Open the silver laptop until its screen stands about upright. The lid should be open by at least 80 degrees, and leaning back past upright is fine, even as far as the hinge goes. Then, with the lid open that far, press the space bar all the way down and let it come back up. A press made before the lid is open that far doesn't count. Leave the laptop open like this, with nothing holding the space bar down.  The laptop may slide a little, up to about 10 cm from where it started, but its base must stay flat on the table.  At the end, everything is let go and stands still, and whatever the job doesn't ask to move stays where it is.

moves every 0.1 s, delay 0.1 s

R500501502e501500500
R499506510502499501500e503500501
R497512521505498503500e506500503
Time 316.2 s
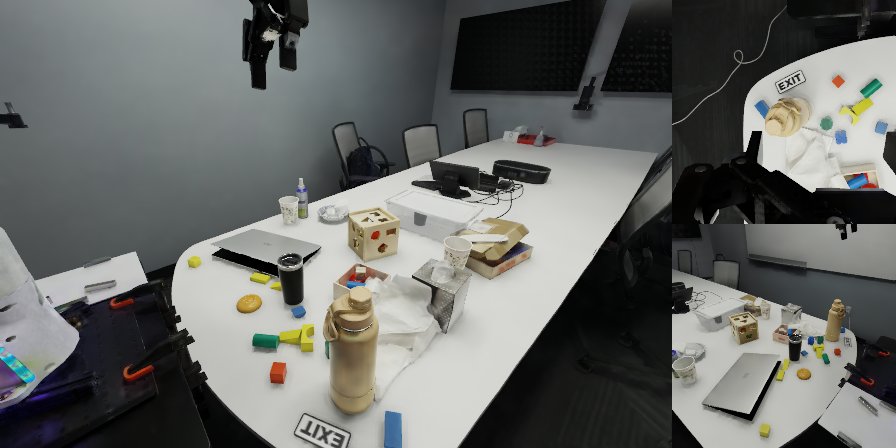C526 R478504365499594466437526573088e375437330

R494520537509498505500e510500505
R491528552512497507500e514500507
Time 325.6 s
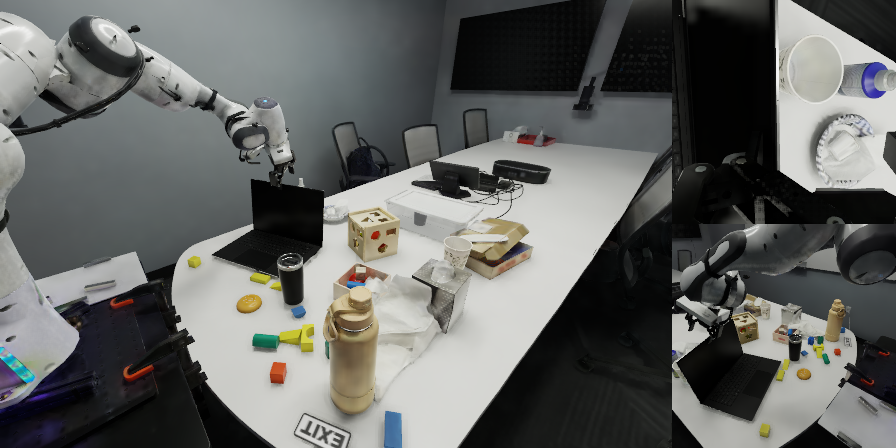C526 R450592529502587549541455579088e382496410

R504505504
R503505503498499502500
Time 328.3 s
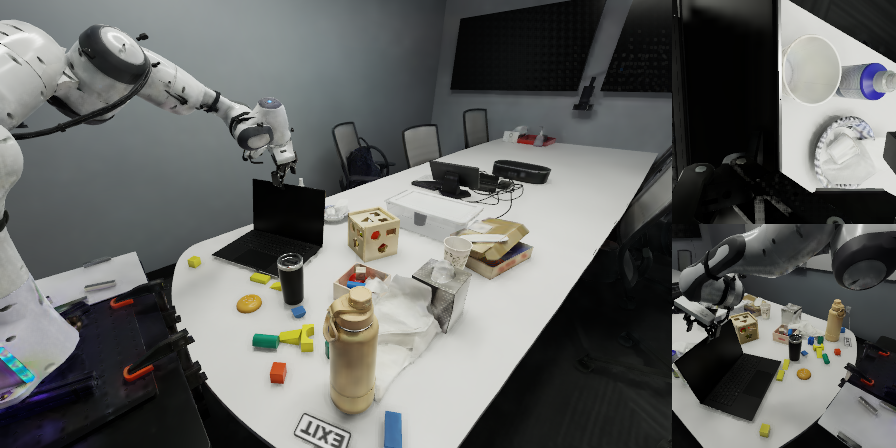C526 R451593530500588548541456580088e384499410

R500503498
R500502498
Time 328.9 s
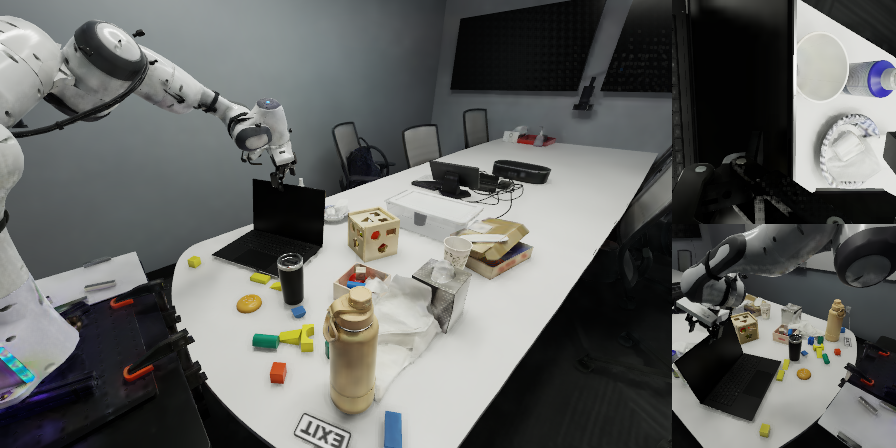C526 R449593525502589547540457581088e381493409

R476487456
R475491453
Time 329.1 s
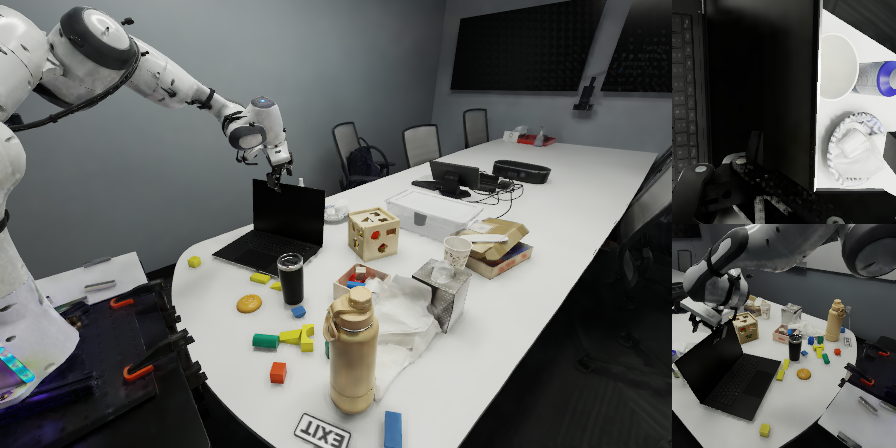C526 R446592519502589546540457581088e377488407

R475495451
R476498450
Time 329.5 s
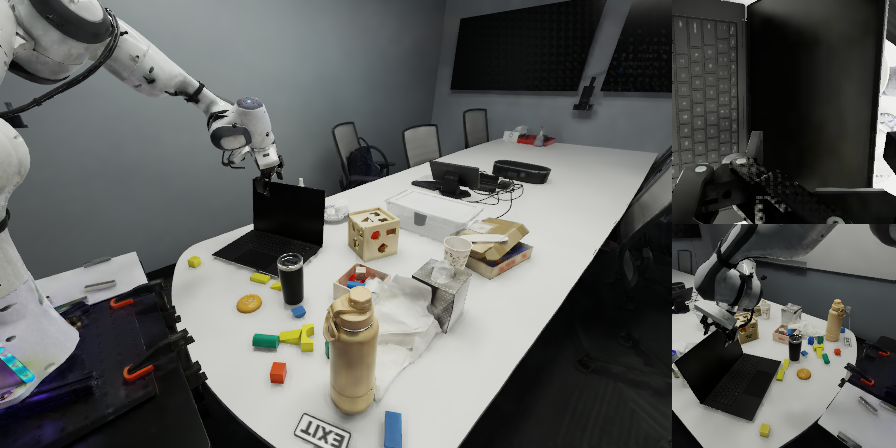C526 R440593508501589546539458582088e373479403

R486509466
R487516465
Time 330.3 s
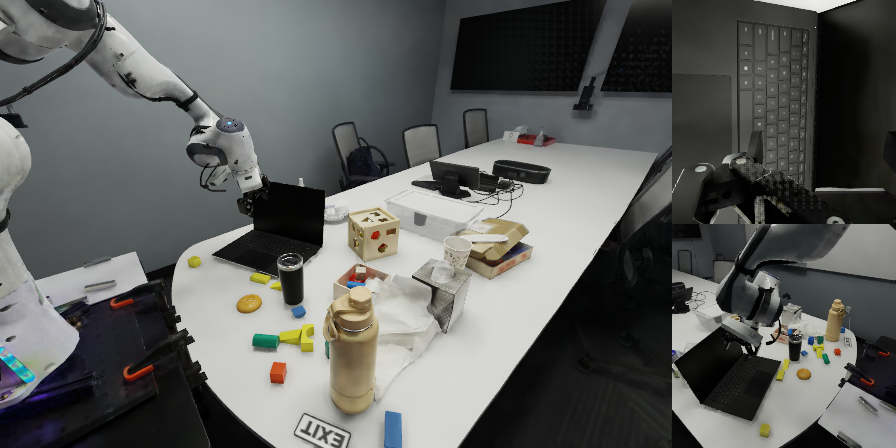C526 R428608489498589545539459582087e371474400

R513536499502502499460
R514544500503503499460
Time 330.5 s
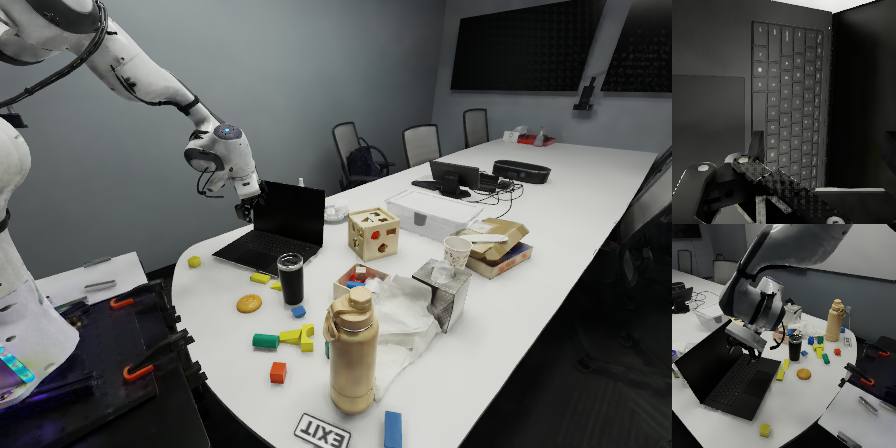C526 R428611488498589545539459583077e371476401

R515539504503503498460
R517541508503503498460
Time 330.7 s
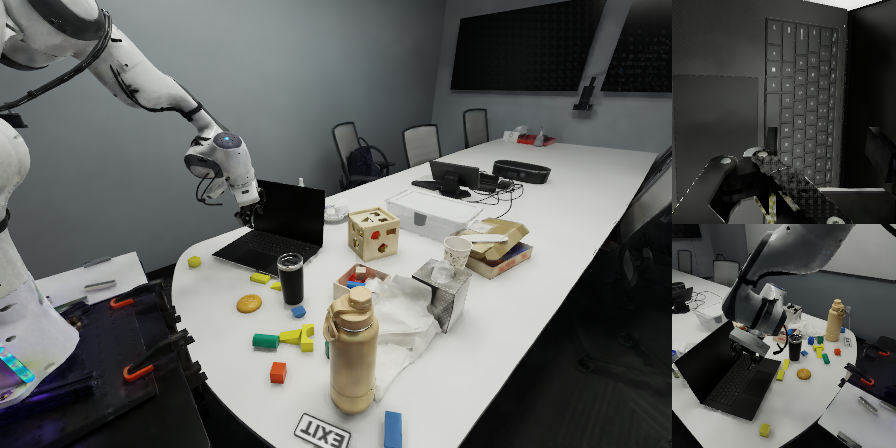C526 R427617485498589545539459583059e372478403

R518540512503502498460
R518538514503502498460
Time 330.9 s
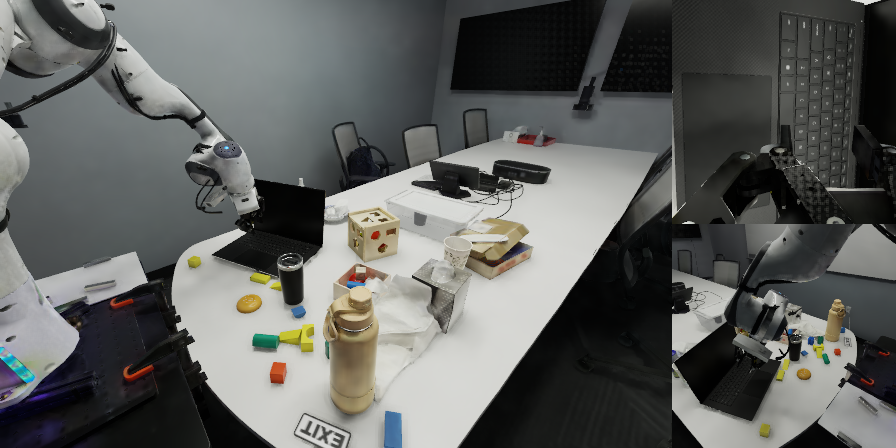C526 R427622484498589545539460583040e372482404

R519536514503503498460
R519532515503503498468
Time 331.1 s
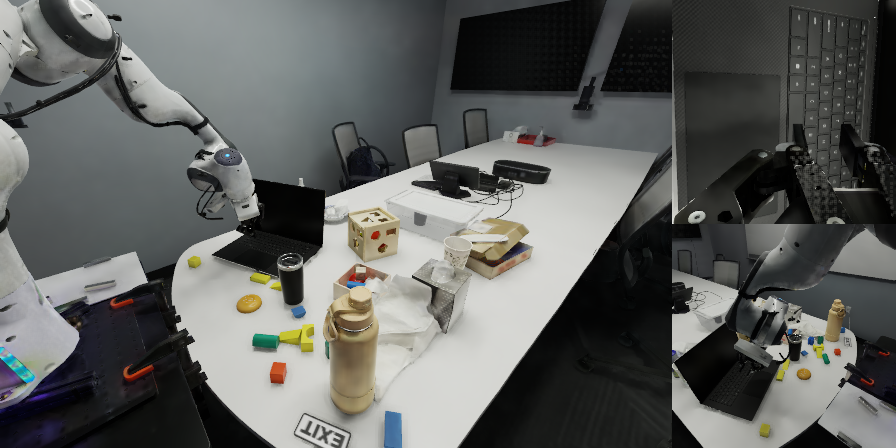C526 R427627484498590545539460583022e372485406

R519528515504503498477
R518522515504502498486
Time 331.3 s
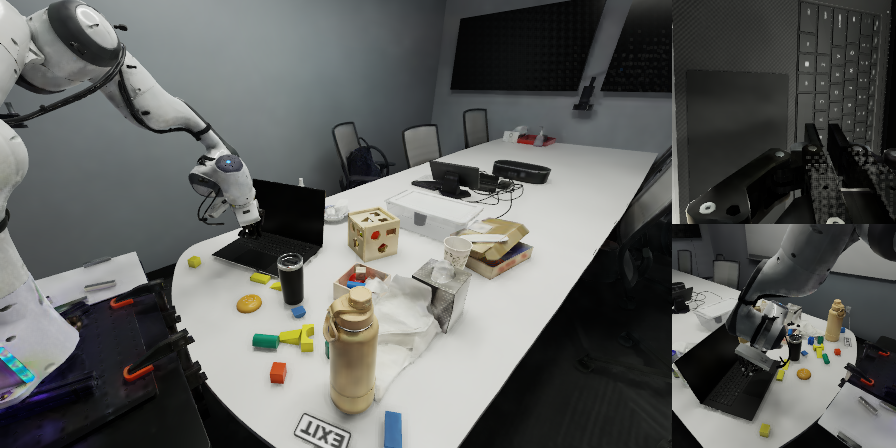C526 R427631484498590544539460583004e372488407

R518519515504502498500
R518516515503502499500
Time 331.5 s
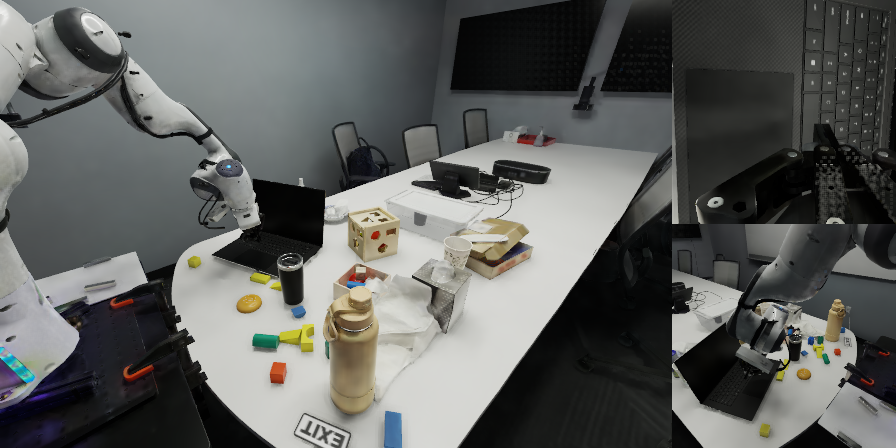C526 R427634484499589545539459583000e373491408

R517515515503502499500
R517514514504503499500
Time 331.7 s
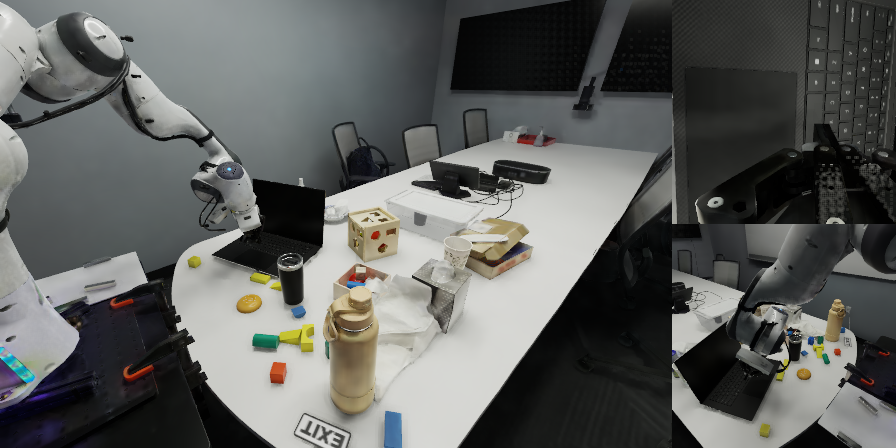C526 R427635484499590545539459583000e373492409

R517514514504503499500
R517514513504502499500
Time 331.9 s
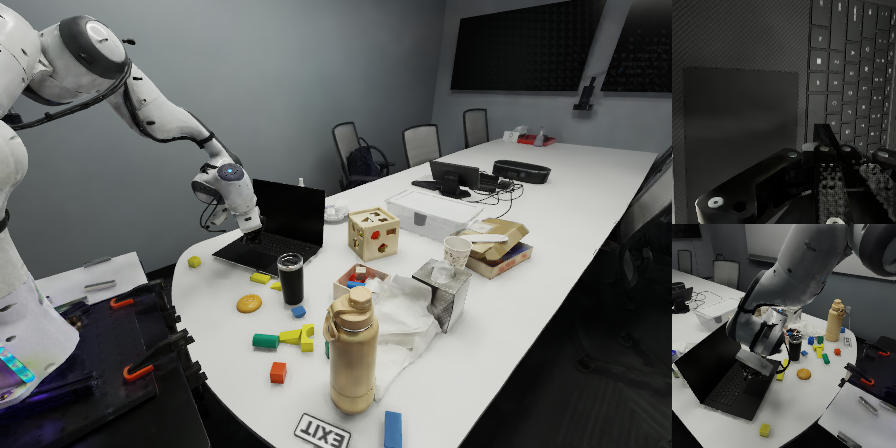C526 R427636485499589545539459583000e373493409

R517512513503502499500
R516509513503502499500
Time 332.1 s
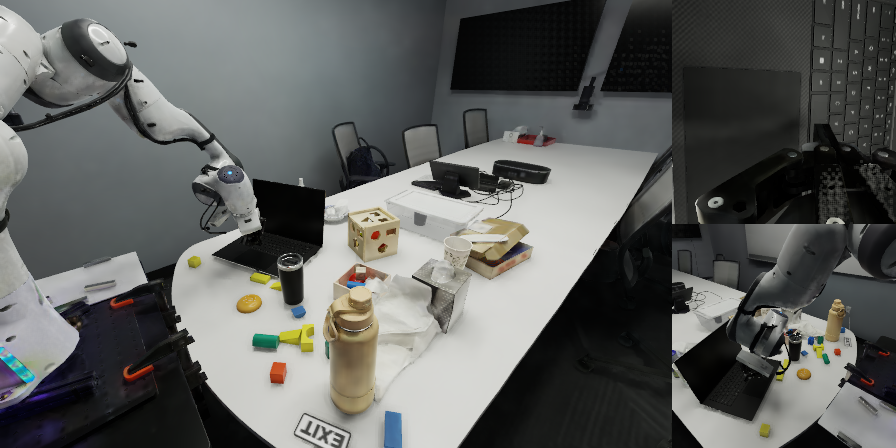C526 R427637484499589545539459583000e373494409

R516507513503502499500
R516506513503502500500
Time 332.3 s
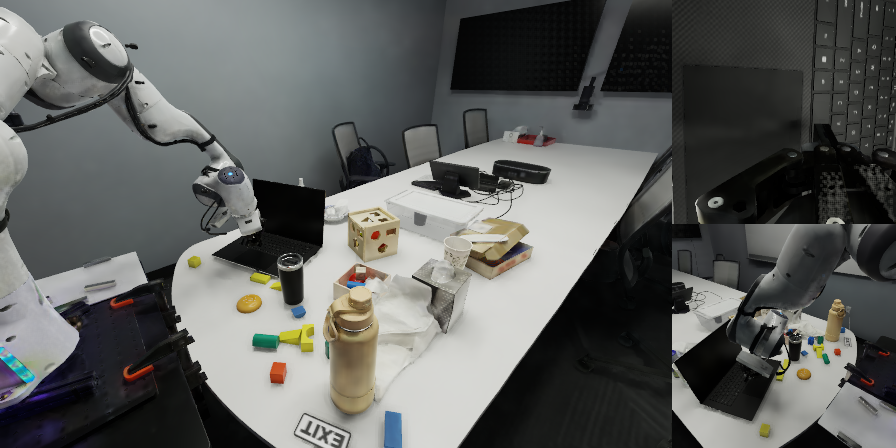C526 R427638485499589545539459583000e373494410

R516505513503503500500
R516505512503503500500
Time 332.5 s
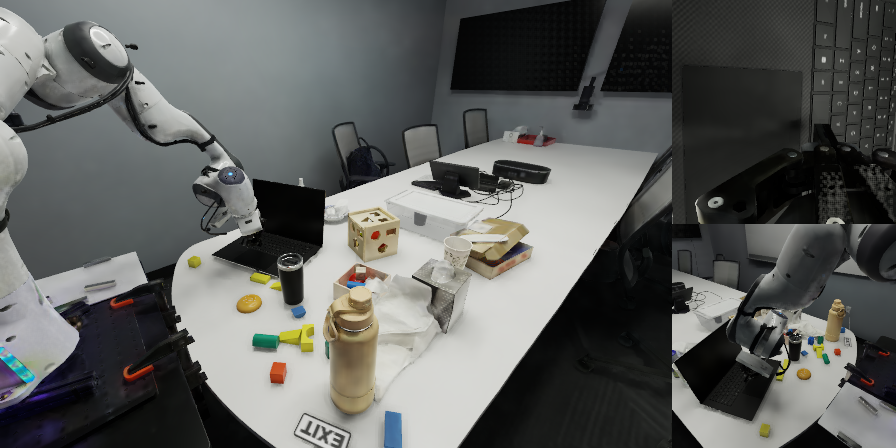C526 R428638485499589545539459582000e374495410

R514505511503502500500
R509504510503502500500
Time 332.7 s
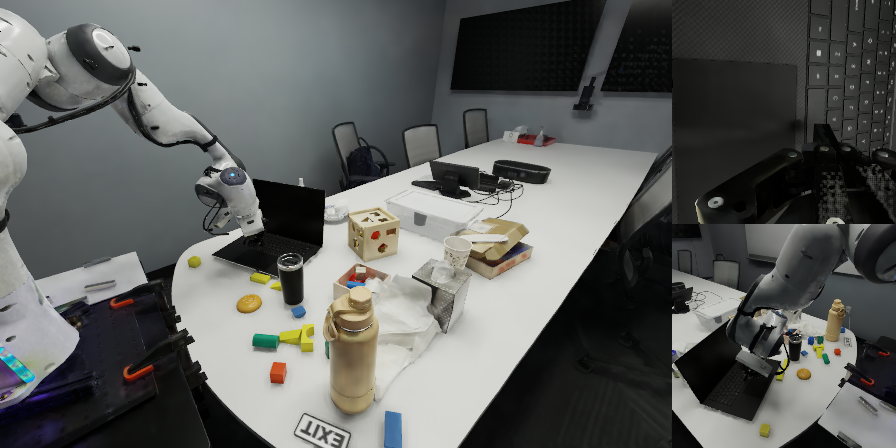C526 R431639486500589546540458581000e375496410

R503502508
R499500506
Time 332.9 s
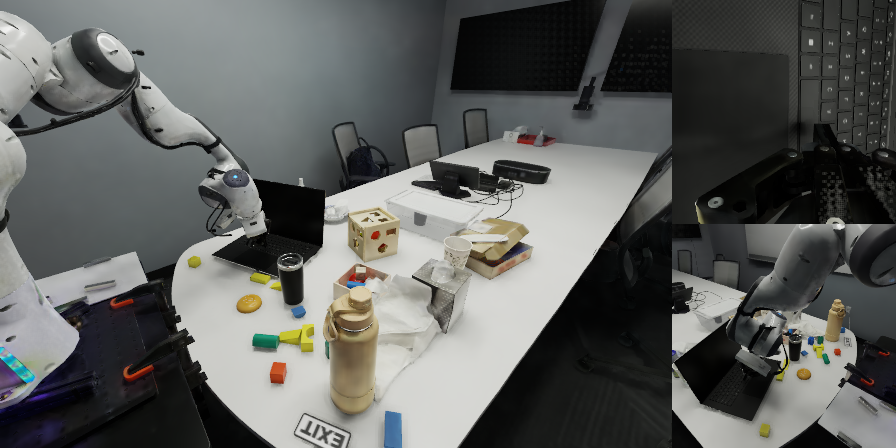C526 R432639487501588547541457580000e375498411

R497498503
R497498500
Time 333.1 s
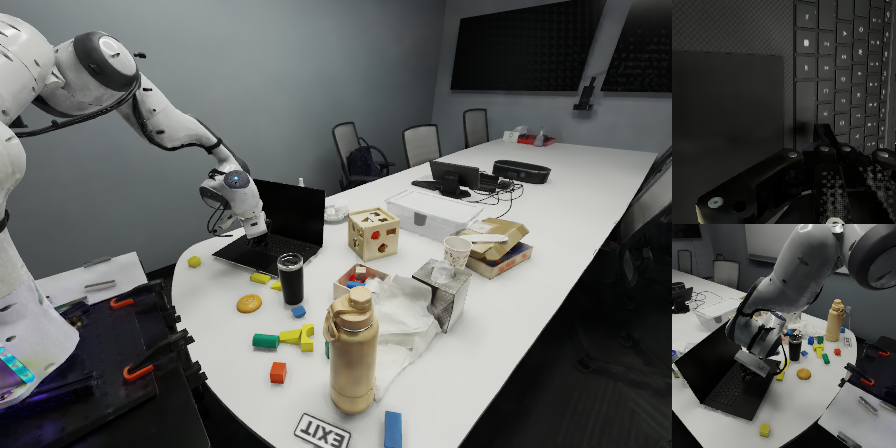C526 R432640488501588548541456580000e375498411

R498498499
R498498498
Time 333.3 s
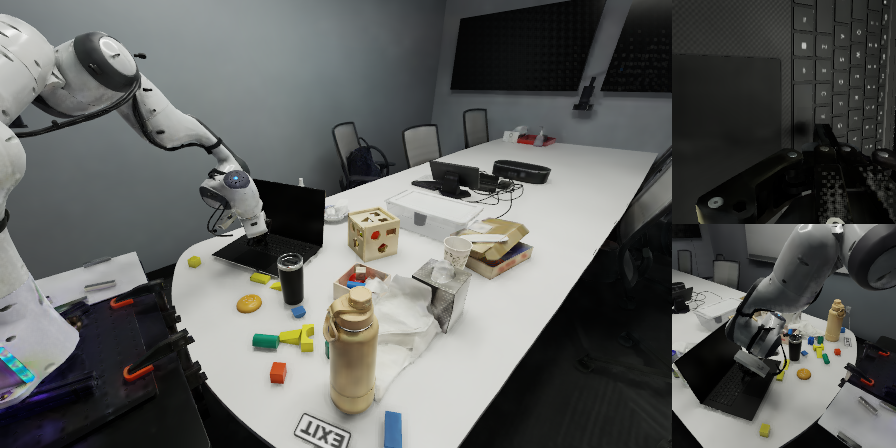C526 R432639488501588548541456580000e375498411

R498498498
R498498498
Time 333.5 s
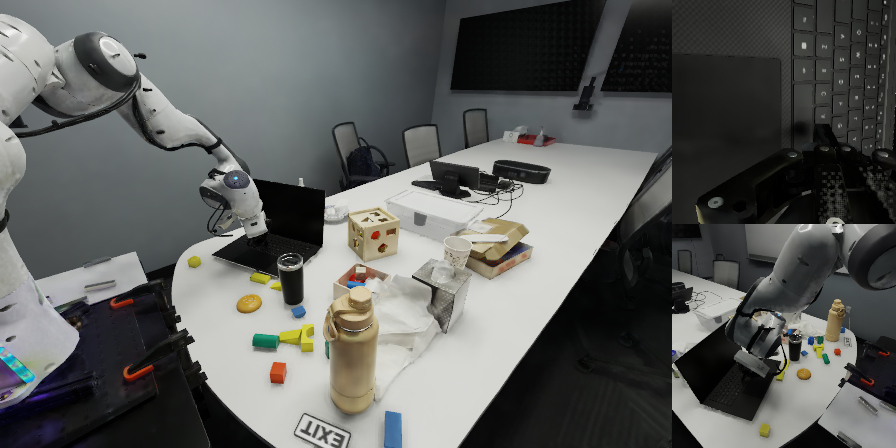C526 R431640488500588548541456580000e375498411

R498498498
R498498498
R498498498
R498498497
R499498497
R499498498
R500497499
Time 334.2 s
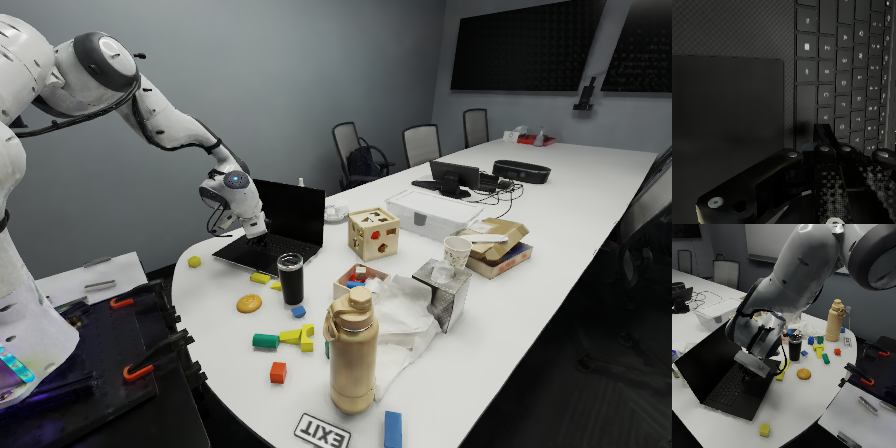C526 R431640488500588547541457580000e375498411

R500497500
R500497500
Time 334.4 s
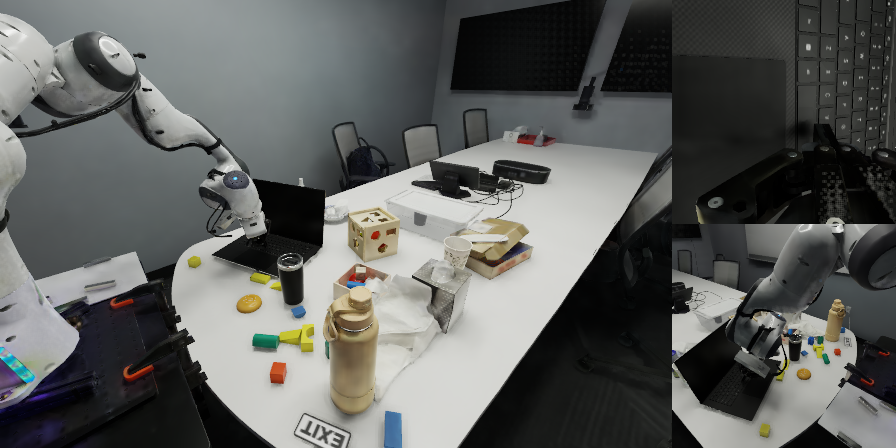C526 R431640488500588547541457580000e375498411

R500498500
hold
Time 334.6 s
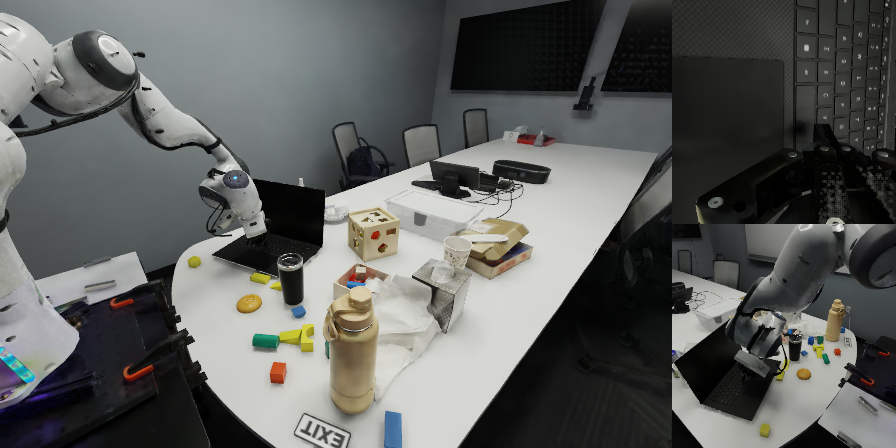C526 R431639488500588548541456580000e375498410

hold
hold
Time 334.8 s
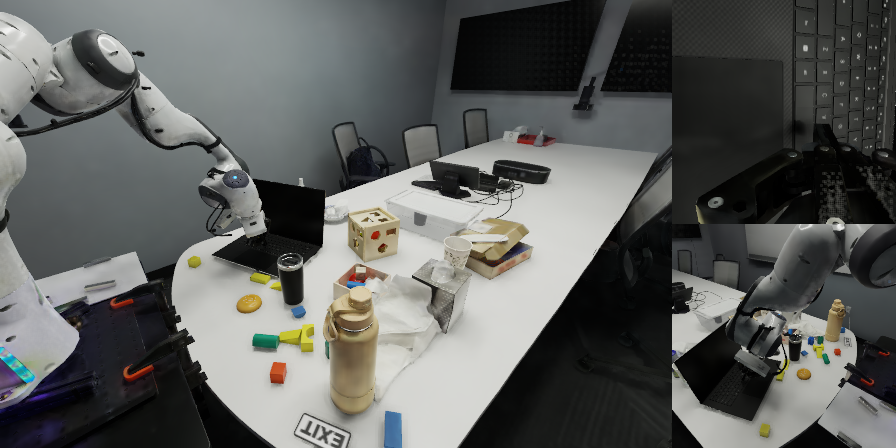C526 R431639488500588548541456580000e375497410

hold
R501503500
R501506500
R501508500
R501509500
R502510500
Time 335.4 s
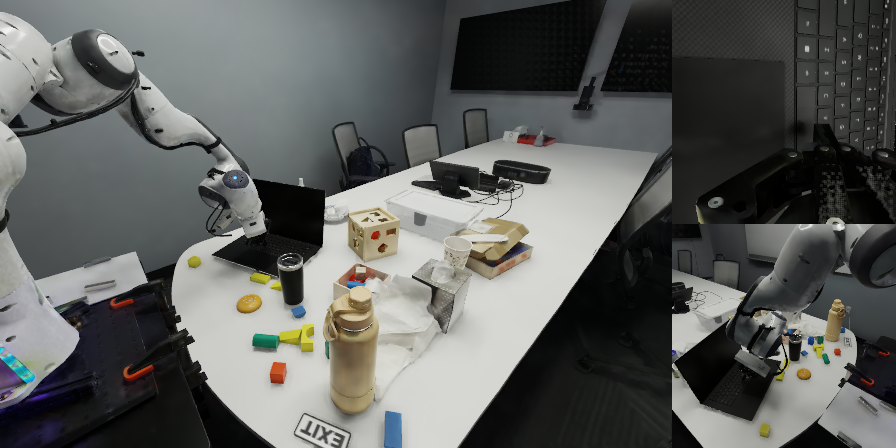C526 R431639488500588548541456580000e375497410

R502511500
R502511501
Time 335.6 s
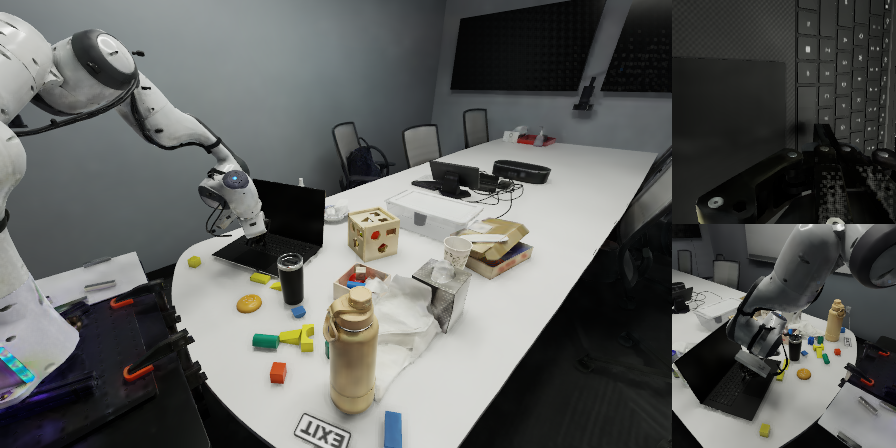C526 R431639488500588548541456580000e375497410

R502512501
R503512501
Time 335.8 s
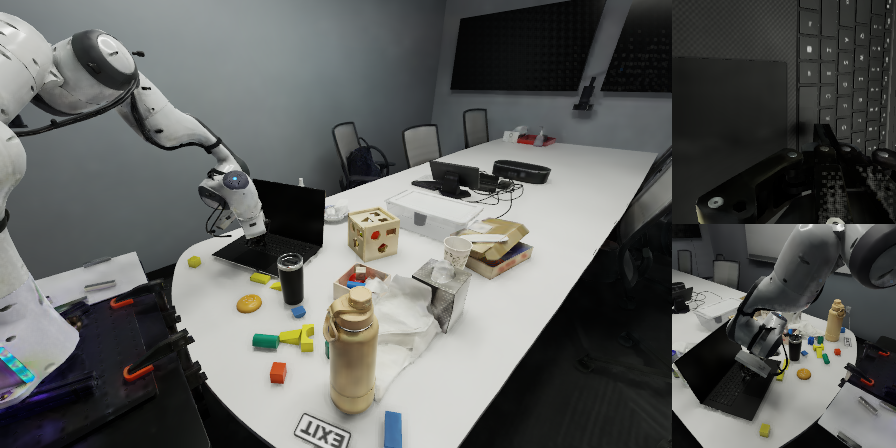C526 R431639487500588548541456580000e375498410

R503511502
R503511502
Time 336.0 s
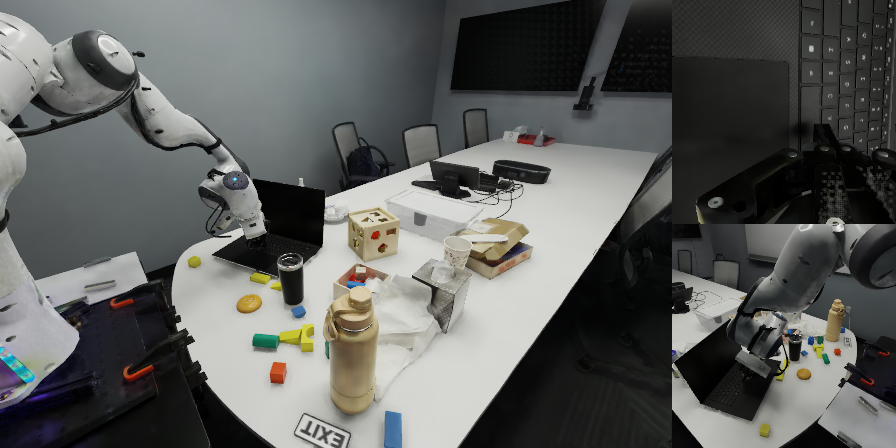C526 R431640487500588548541457580000e375498411

R503511503
R503511503
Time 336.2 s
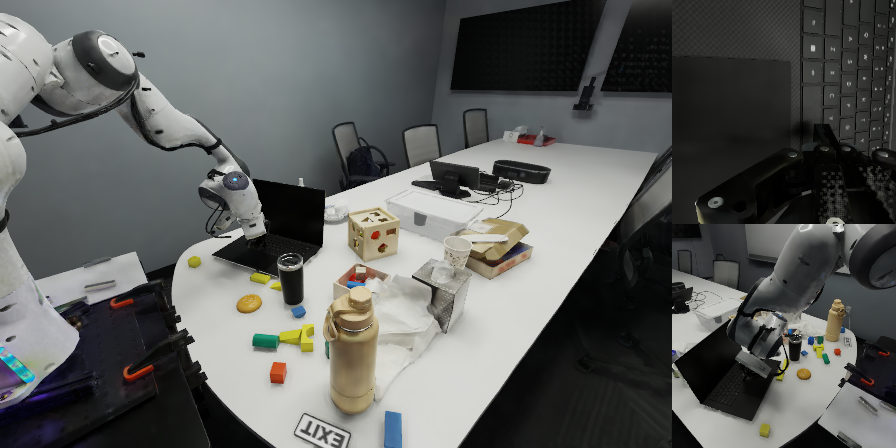C526 R431640487500588548541457580000e375498411

R503511503
R503510504
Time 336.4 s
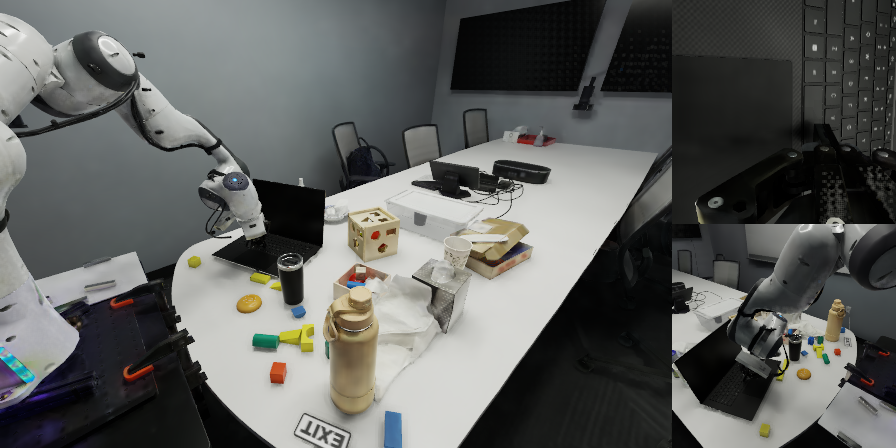C526 R431641487500588547541457580000e375498411

R503509504
R503508505
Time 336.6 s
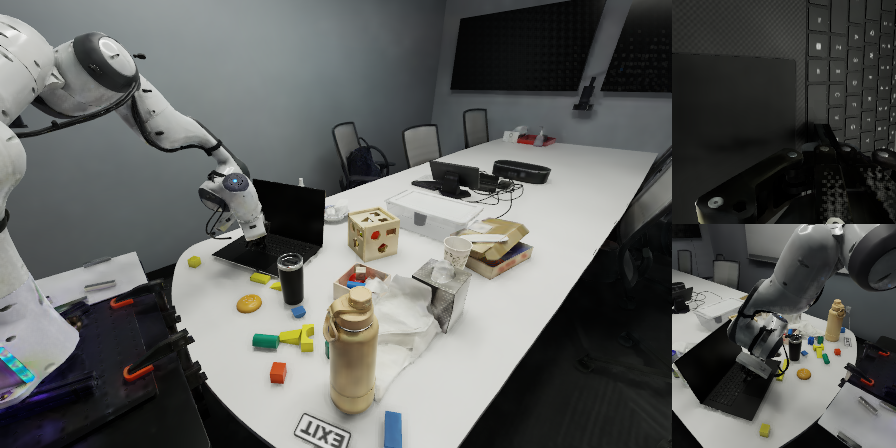C526 R431641487500588547541457580000e375499411

R503508504
R503507503
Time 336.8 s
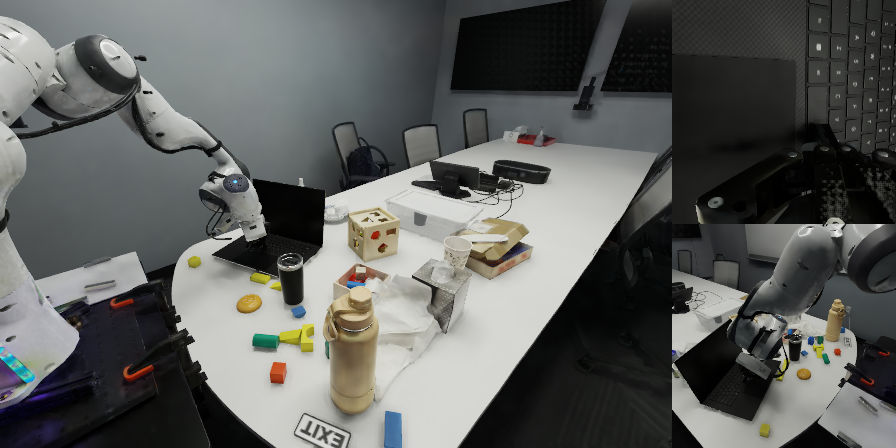C526 R430643487500588548540457581000e375500411

R503505502
R503503501
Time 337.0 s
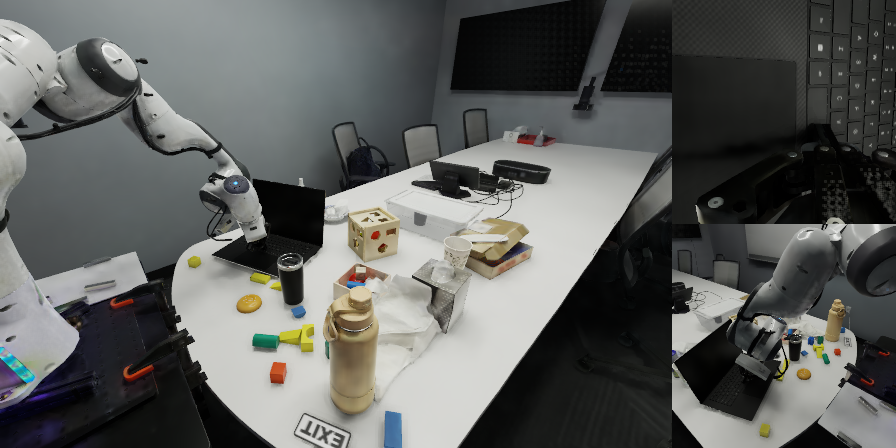C526 R430643488500588548540456580000e375501411

R503504499
R503504498
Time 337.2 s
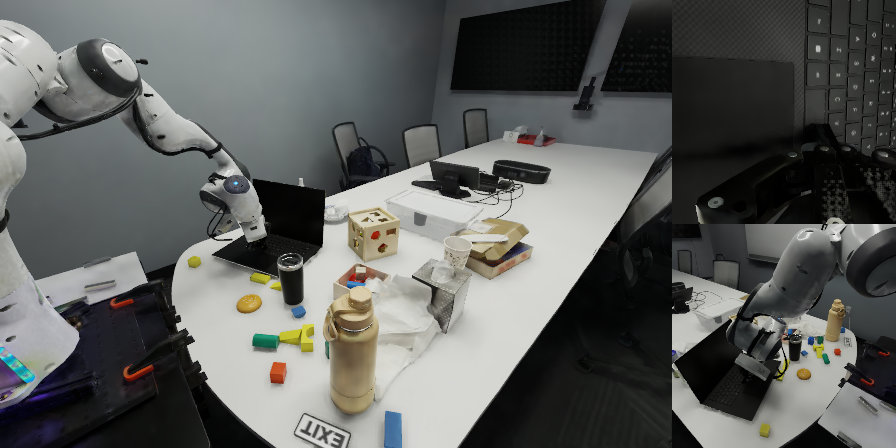C526 R431643488500588548540456580000e375501411

R503504498
R503504498
R503504498
R502504498
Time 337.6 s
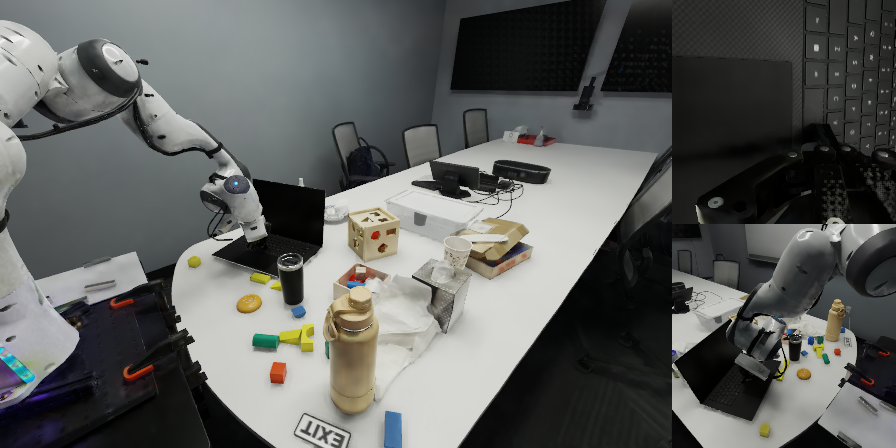C526 R431643488500588548541456580000e375501411

R501504497
R501504497
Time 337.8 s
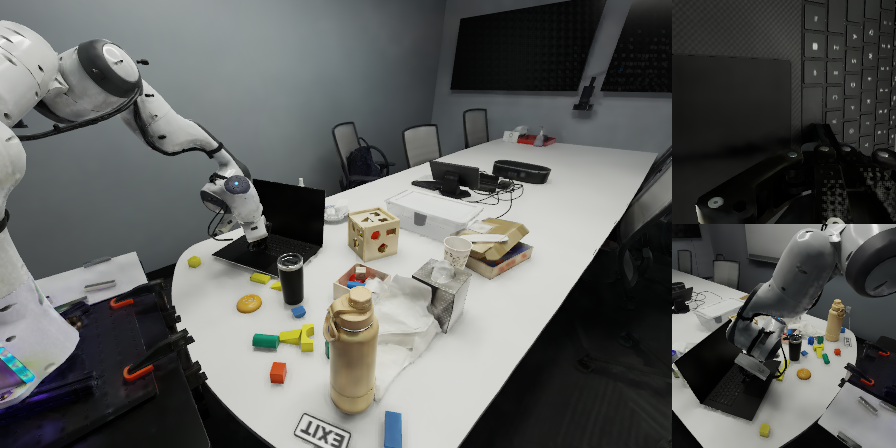C526 R431643488500588548541456580000e375501411

R501504497
R500495497
R500486497
R499470495499500500540
R498454493499500500540
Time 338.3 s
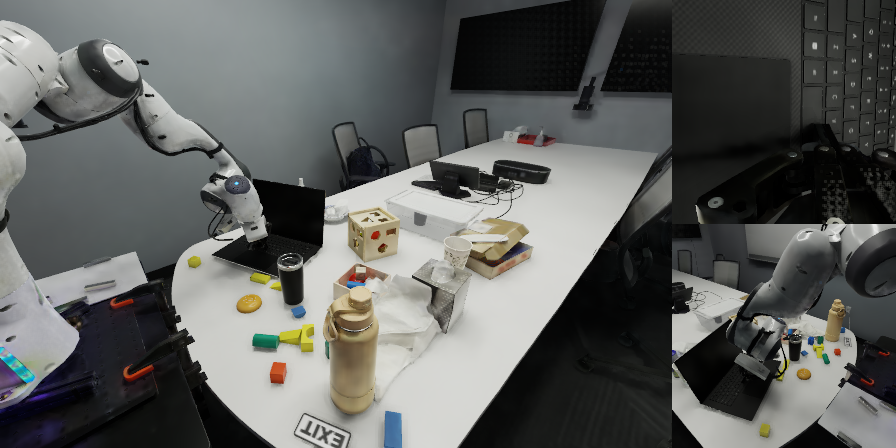C526 R432642489500588548540456580006e375500411

R494433488499500500540
R489418482499501501540
